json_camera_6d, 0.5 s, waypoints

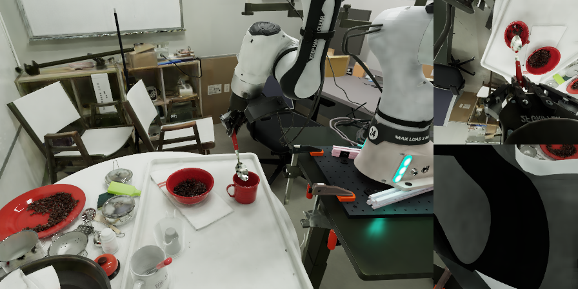R 51 -43 843, -19 66 73, -80 32 -50, 17. Camera 626, 0 -86 -51
{"arm": {"position": [0.051, -0.043, 0.843], "rotation": [0.565, 0.676, -0.472, -0.804, 0.323, -0.499], "gripper": 0.017}}

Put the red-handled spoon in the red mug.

{"arm": {"position": [0.064, 0.017, 0.866], "rotation": [0.545, 0.683, -0.487, -0.817, 0.302, -0.491], "gripper": 0.000}}
